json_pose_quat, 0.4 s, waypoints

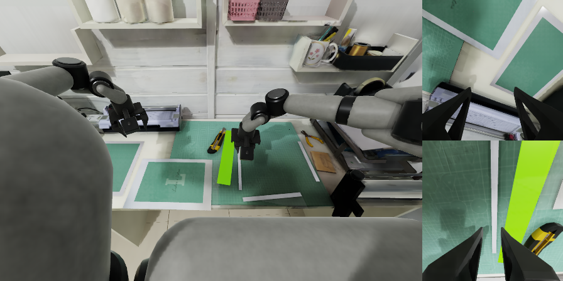R 480 -64 58, 1 0 -100, 11 99 0, 28. L 496 338 150, -1 -1 -100, -49 87 0, 67. Base. Camera 63 61 547, 70 0 -72, 0 -100 0
{"right": {"position": [0.480, -0.064, 0.058], "rotation": [0.007, 0.053, 0.999, 0.001], "gripper": 0.028}, "left": {"position": [0.496, 0.338, 0.150], "rotation": [0.004, 0.253, -0.968, 0.004], "gripper": 0.067}, "base": [0.000, 0.000, 0.000]}

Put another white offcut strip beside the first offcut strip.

{"right": {"position": [0.475, -0.066, 0.018], "rotation": [0.003, 0.048, 0.999, -0.015], "gripper": 0.029}, "left": {"position": [0.495, 0.338, 0.150], "rotation": [0.005, 0.252, -0.968, 0.004], "gripper": 0.068}}
